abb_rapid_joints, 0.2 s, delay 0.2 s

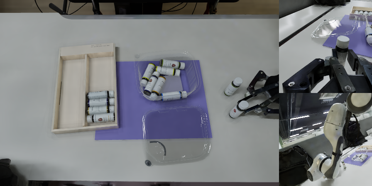R joints 40 72 -1 -67 -66 91 -40, 632 200 53, 36 -90 -26, -93 -37 0, 20. Camera 836 -81 553, -44 0 -90, 1 100 -1
MoveAbsJ [40.0,71.7,-0.8,-67.4,-65.5,91.3,-39.5], vmax, fine, tool0;
g_MoveTo 20.2;

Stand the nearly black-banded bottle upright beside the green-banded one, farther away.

MoveAbsJ [40.0,71.7,-0.7,-67.4,-65.5,91.2,-39.5], vmax, fine, tool0;
g_MoveTo 36.2;
